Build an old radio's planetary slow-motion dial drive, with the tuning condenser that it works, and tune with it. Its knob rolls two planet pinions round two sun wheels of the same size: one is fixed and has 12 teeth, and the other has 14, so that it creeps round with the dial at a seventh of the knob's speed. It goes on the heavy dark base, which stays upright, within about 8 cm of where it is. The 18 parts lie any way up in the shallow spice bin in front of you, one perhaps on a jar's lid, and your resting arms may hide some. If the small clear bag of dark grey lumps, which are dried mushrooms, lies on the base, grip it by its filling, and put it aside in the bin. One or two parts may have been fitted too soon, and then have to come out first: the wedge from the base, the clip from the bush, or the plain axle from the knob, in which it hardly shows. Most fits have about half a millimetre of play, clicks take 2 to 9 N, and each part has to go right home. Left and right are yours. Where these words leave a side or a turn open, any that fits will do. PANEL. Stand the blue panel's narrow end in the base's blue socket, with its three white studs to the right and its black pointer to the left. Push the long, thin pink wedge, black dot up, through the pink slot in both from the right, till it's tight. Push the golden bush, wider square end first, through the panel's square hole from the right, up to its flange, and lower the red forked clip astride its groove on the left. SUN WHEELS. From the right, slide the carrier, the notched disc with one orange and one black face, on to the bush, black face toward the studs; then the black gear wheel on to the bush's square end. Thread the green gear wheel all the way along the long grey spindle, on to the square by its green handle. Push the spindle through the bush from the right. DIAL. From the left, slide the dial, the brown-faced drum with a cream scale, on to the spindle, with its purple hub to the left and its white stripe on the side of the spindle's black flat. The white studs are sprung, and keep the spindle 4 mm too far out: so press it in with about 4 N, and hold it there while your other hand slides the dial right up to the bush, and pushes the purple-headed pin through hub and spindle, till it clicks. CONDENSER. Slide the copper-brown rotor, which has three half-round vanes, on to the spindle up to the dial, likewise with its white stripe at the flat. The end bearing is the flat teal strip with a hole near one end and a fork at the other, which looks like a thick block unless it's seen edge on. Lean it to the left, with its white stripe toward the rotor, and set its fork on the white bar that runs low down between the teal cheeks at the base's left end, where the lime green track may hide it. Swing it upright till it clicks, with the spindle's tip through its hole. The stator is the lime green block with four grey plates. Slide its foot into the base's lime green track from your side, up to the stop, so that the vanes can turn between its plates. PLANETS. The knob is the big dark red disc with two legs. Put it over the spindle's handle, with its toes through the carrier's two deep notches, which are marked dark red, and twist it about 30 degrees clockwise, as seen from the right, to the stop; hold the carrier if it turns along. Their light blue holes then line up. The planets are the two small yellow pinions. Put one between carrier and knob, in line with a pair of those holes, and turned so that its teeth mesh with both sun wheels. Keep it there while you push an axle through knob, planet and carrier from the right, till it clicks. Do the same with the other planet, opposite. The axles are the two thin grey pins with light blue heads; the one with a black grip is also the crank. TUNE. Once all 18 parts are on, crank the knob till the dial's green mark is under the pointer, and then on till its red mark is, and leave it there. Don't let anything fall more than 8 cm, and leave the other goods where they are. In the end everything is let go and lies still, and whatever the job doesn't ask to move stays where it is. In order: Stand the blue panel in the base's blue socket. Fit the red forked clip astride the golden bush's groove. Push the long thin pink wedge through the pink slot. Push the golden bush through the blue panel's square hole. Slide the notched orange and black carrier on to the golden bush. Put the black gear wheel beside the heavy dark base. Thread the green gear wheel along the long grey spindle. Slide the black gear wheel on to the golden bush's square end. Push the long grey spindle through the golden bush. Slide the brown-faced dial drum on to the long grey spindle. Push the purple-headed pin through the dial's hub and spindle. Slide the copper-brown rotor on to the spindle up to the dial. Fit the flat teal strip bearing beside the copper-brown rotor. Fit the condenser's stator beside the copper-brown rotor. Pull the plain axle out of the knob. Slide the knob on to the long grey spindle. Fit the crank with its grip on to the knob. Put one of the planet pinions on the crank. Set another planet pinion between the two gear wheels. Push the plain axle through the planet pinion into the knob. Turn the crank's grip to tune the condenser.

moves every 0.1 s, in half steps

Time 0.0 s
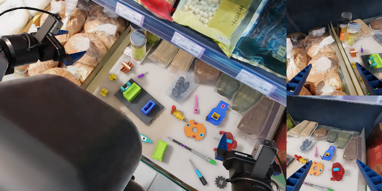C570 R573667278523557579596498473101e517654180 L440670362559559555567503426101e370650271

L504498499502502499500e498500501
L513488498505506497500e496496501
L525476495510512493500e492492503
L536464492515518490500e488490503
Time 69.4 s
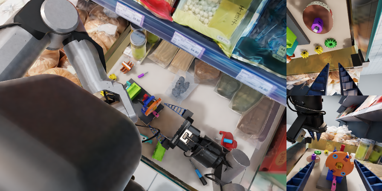C570 R511690302419501559555468577082e554647210 L456698314468587538424500435020e449609334

R485458467553482454462
R486462466553480454477
R486464466553480454500
R488470465554480456500e507486471
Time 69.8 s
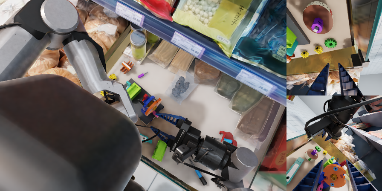C570 R508682295413508548525424559052e558642205 L456698314468587538424500435020e449609334

R490474463556478457500e502490474
R494478466557476459500
R495484465557476459500
R498490465555474460500
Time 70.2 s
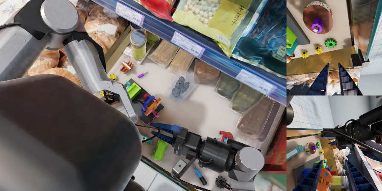C570 R506678287409518537489403521052e559640201 L456698314468587538424500435020e449609334

R497494463555472460500
R501498466556472462500
R502500464556470465500
R507500464554468466500
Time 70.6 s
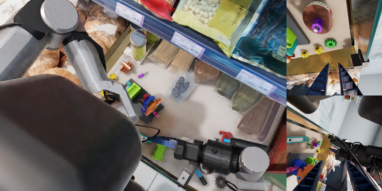C570 R506678281409529529465409480052e560638199 L456698314468587538424500435020e449609334

R510500464554466466500
R512500465554464466500e499496491
R514500467555464467500e498498489
R516500470555462470500
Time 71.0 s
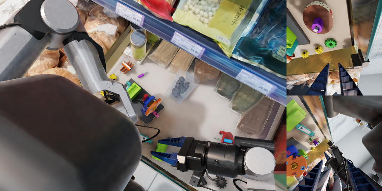C570 R509678273412544518457443430052e561636197 L456698314468587538424500435020e449609334

R520502465551460468500
R524500467551458468500
R526500468549456469500
R530500470547454470500
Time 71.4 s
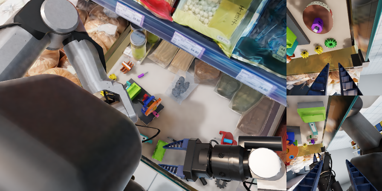C570 R514678266419558510476484404052e563632195 L456698314468587538424500435020e449609334

R533500470547452470500
R537500472546448471500
R541502472544448472500
R545500477542446474500
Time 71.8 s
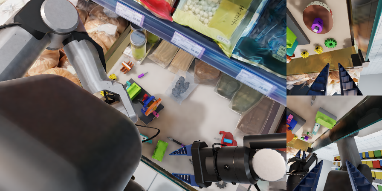C570 R522679260430572503516521404052e565628194 L456698314468587538424500435020e449609334

R546500476540446473500
R551502480539444471500e518456495
R552506477535442474500e519450492
R555514477532440473500
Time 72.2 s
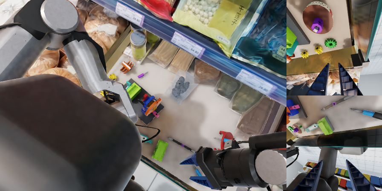C570 R533680255446584499560538430052e568621193 L456698314468587538424500435020e449609334

R554520480531438474500
R554528483528436476500
R554534483524436479500e507476495
R554544483521436478500e506480498
